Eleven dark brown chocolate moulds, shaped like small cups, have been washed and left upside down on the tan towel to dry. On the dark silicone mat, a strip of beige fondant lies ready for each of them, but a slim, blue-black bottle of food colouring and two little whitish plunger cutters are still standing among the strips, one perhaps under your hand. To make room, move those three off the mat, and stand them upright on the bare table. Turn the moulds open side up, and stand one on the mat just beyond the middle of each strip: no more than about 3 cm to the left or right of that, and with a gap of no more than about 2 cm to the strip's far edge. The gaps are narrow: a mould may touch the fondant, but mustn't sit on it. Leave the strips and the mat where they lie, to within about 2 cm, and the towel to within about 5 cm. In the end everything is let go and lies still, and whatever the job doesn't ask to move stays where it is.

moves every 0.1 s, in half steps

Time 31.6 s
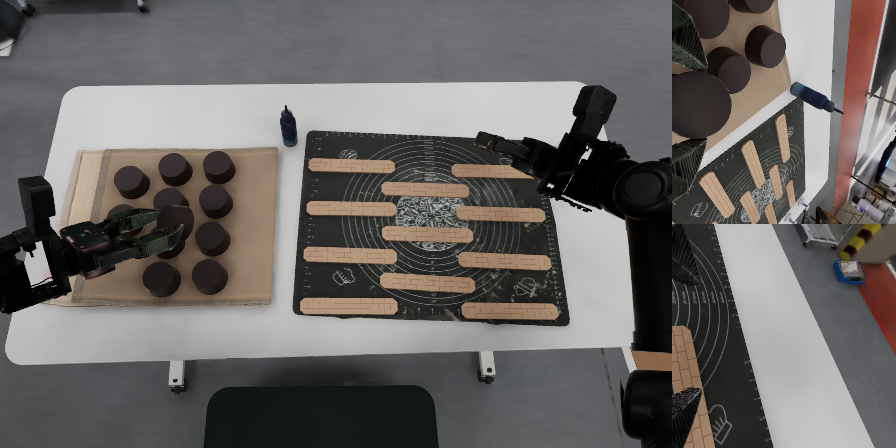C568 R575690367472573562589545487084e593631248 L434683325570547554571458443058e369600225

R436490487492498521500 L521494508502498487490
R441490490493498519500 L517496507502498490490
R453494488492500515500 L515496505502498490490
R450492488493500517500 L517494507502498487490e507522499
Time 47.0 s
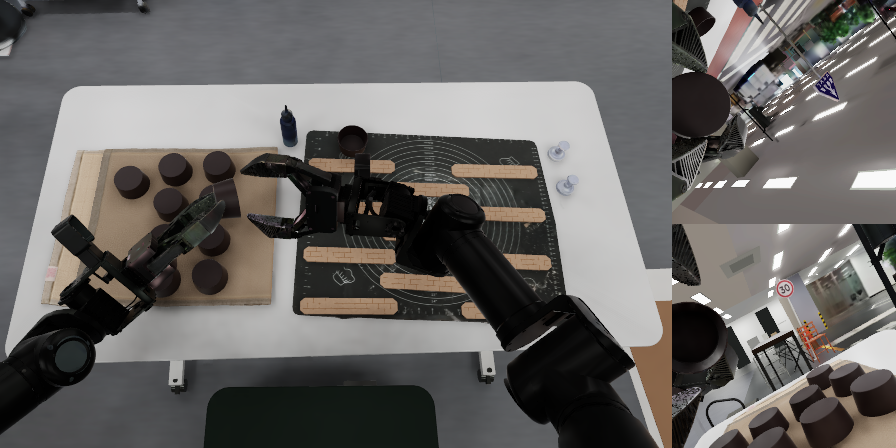C568 R458665328401509514502587451084e564637258 L458663327574480565533427440057e381627221

R481498490500498500468 L520502504
R489500494500498500468e507492508 L511500501
R497504500502500499473e509492508 L506500500
R502504499502500499489 L506500498
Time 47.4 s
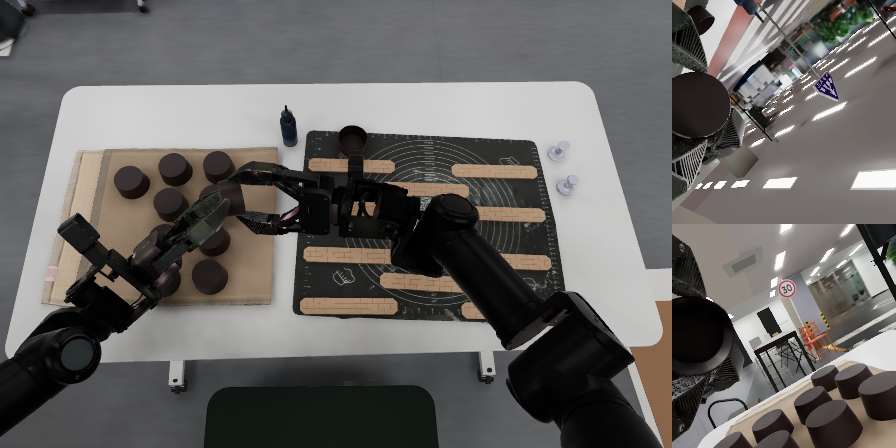C568 R456665327401509513502587451062e565637259 L460663328574480565533427440057e382628221

R500502500500500500491 L506502498500500500523
R500502500500500500491 L505502496500500500523
R505502503500500500491 L500500494500502500520
R510502505 L493498492500502500509
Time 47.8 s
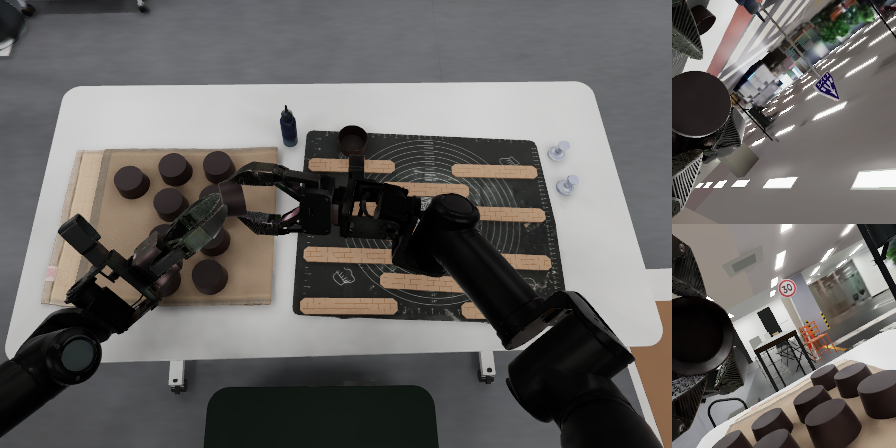C568 R456665327401509513502587451062e565637259 L460663328574480564533427440077e382628221

R528506510500500497490 L472498493
R543510516 L455496491500500503500
R552516526508498488490 L445508503496500514500
R549522529516496478490e526464530 L442516513494502524500
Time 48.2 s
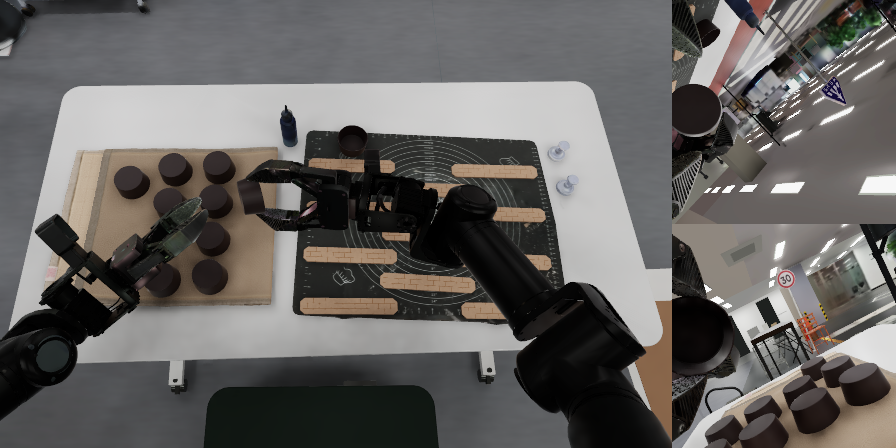C568 R463668329402513512506588453062e567634261 L453664326575484564535427441080e379623220

R549522532520494472490 L443518526495504531500
R548528527521492466490 L445520532496504535500
R543524528522492467490 L447522533495504537500
R545522530522492467490 L448524532493504535500
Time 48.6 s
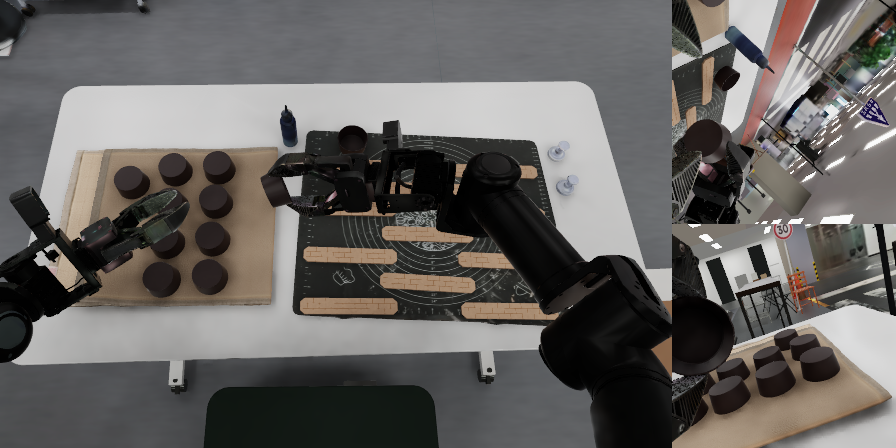C568 R474674336407536510531590469062e572626267 L441670332579508561551435443080e374615223

R543522528522492467490 L448524532495504534500
R545522530523492466490 L448524532495504534500
R543524528522490467490 L447524533493504535500
R542522530522490467490 L448520535495504537500
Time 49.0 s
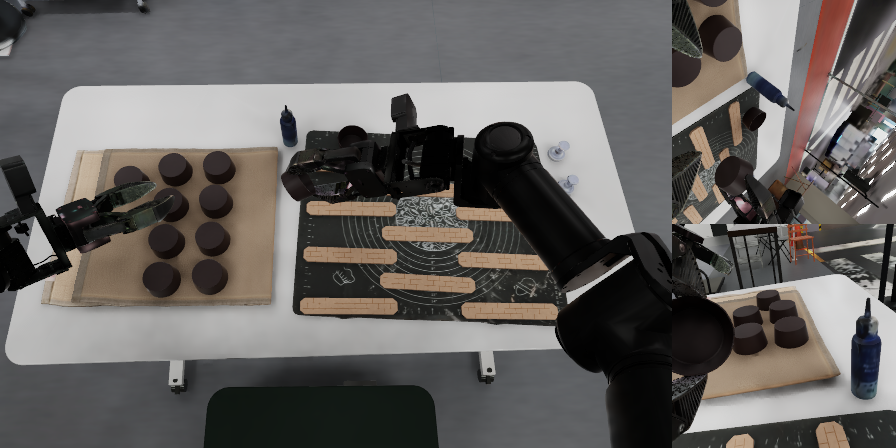C568 R482679341416553511551584484062e574621270 L433675336577528557562445444080e373611227

R545524530522492467490 L448520535495504537500
R543524528523492469490 L448520532495504534500
R545524527522492467490 L450520534495504534500
R542524527522492467490 L451522535495504534500
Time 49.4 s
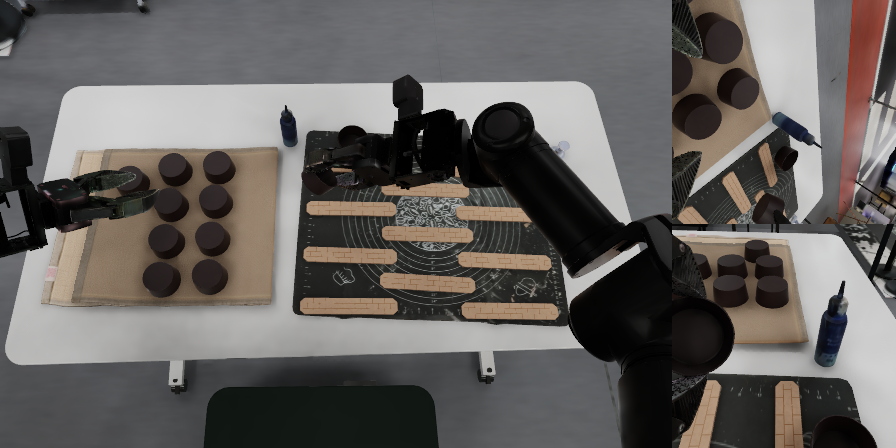C568 R492686347432572518573568502062e576616273 L421682343567552552573462444080e374608233

R543522528522492467490 L452520537495504534500
R544524526522490467490 L452522534495504534500
R543524528522490467490 L452520534495504534500
R542526527520492469490 L452520534495504534500
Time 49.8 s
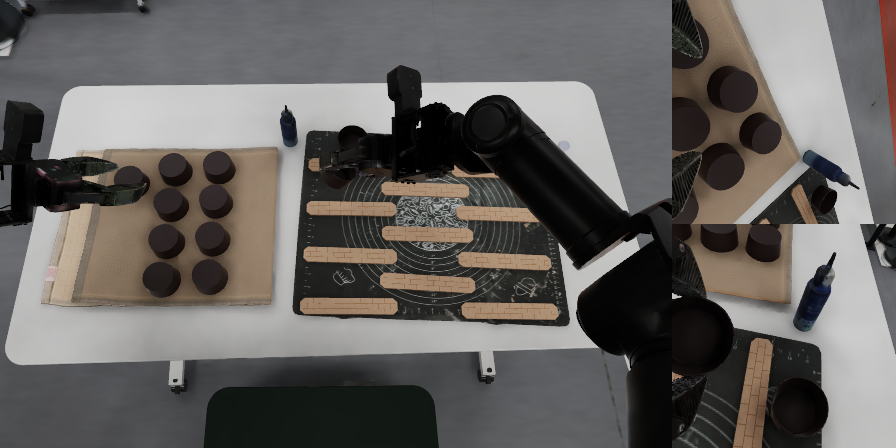C568 R502691353450582526586548516062e577613274 L411688349553570547579479442080e377607241

R537528524520492469490 L455520531493504535500e526506541
R533530519520492469490 L463520527494504532500e526506539
R518520508513494481490e495510497 L482506521498502515500
R508520503513494481490e493514495 L483508515496504517500
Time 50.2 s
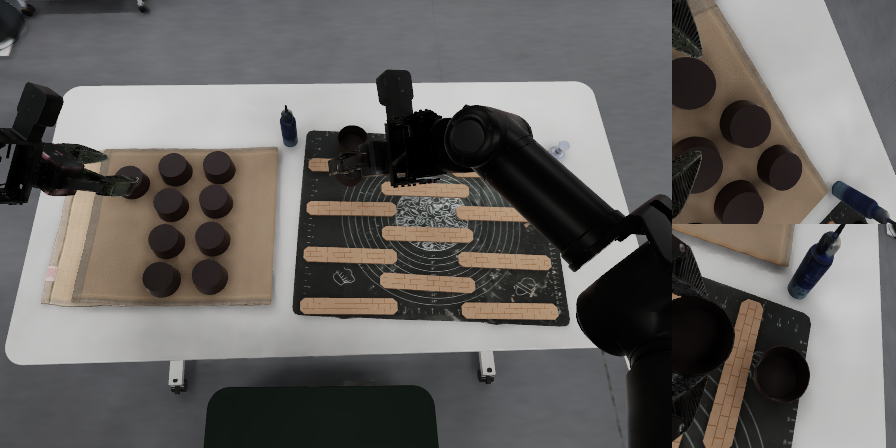C568 R508697357465587535593527525062e576614274 L404691353540581543580492441080e381607247

R508524506517492474490 L475518511494504527500
R497518500511492482490 L494508511497504518500
R497516497511494482490 L495508510499502508500
R503518500516494476490 L490514506498500507500
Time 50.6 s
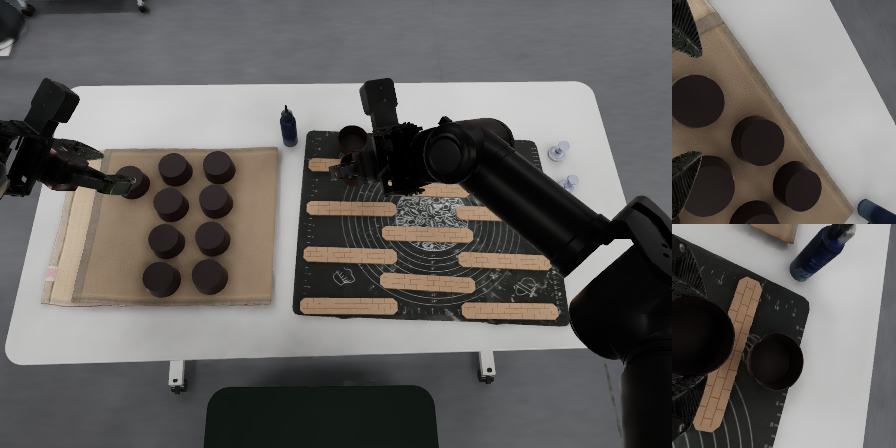C568 R510699359476587542595511529062e575615273 L402694354532586540580499440080e383607250

R492516491510494484490 L495510504
R492514494503496495490 L497510503
R500514500503498497490 L497512503
R500518497 L498516501
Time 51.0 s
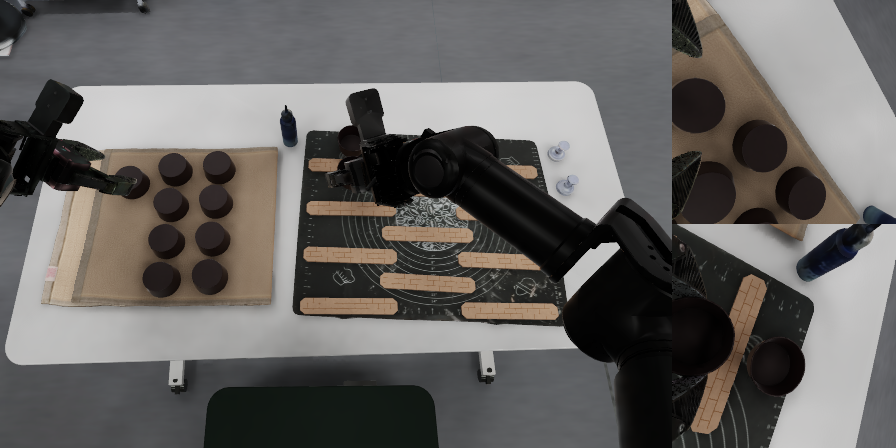C568 R509702358482587547594502533062e574617273 L401696355530587540580500440080e385608252

R499520496500498497490 L499518498
R499518498502498496490 L499518498
R497514497 L499514498
R499508496 L500508497
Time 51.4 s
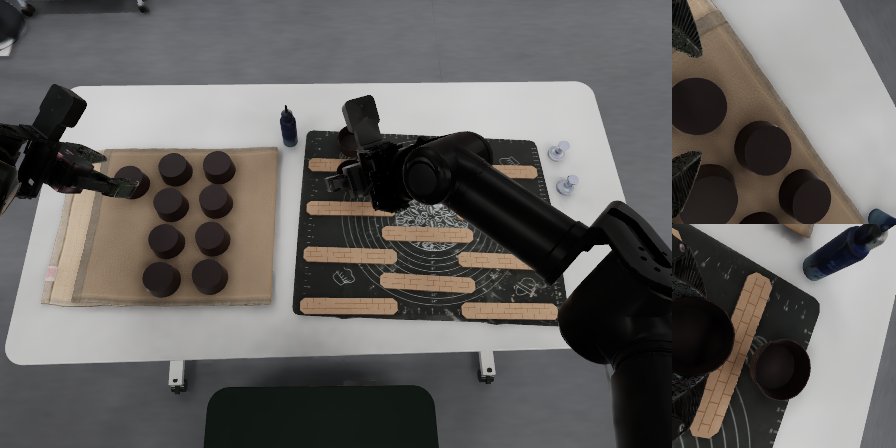C568 R509705358483586547594500534062e573618273 L401698355530587540580500440080e385609252

R500504497 L499504498
hold
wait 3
R500502497 L503510500
R502500493 L504520502
